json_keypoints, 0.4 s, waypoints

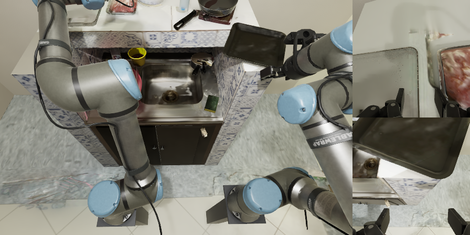R 367 -334 579, 48 2 -88, 3 -100 0, 88. L 836 389 615, 60 18 -78, 0 -97 -23, 49. Camera -116 42 1085, 53 -2 -85, -2 -100 2
{"right": {"points": [309.6, -336.4, 683.9, 365.6, -280.4, 578.9, 369.0, -387.9, 578.5]}, "left": {"points": [764.4, 367.5, 709.0, 836.1, 356.0, 607.6, 836.1, 422.7, 623.2]}}

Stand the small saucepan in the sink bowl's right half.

{"left": {"points": [665.4, 274.0, 734.9, 747.5, 252.5, 643.5, 749.6, 319.7, 655.0]}}
